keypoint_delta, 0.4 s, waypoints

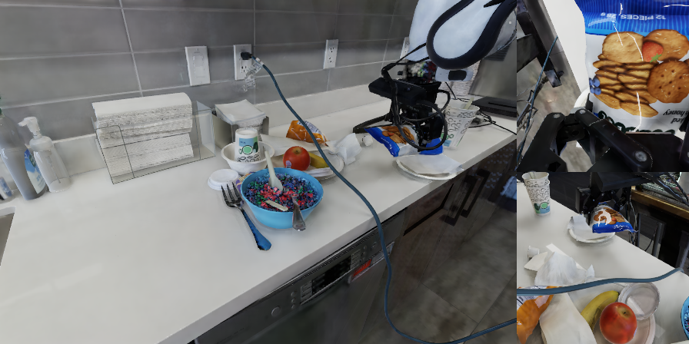R 401 275 625, 11 99 4, -28 -1 96, 81. Camera 367, 0 50 87, 100 0 0

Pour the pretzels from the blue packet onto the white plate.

R496506505494500518505502481
